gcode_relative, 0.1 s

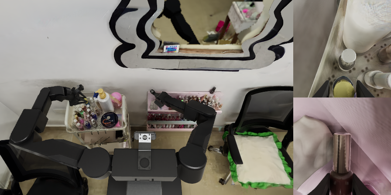R 534 -119 23, 31 -1 -95, 70 -67 24, 25. L 420 384 244, 22 -61 -76, -94 -34 0, 30. Camera -171 -1 1218, 53 -1 -85, 1 -100 1

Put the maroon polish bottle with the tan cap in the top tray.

T1 G91 G1 X0.5 Y-0.7 Z3.8 A0.0 B0.0 C0.0 S5.2
T2 G91 G1 X0.1 Y0.6 Z2.1 A0.2 B0.0 C0.0 S30.3
